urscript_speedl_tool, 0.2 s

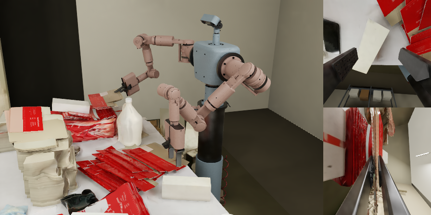R -320 698 2228, -68 25 -69, -25 -96 -10, 7. L 62 759 1363, 2 100 -2, -34 2 94, 82. Camera 941, 0 34 94, 100 0 0

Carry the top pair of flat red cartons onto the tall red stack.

speedl(in_tool([-0.008, -0.053, 0.014, 0.02, 0.01, -0.02]), a=5) # right
rq_move(255) # right
speedl(in_tool([0.000, 0.000, 0.000, 0.00, 0.00, 0.00]), a=5) # left
rq_move(0) # left
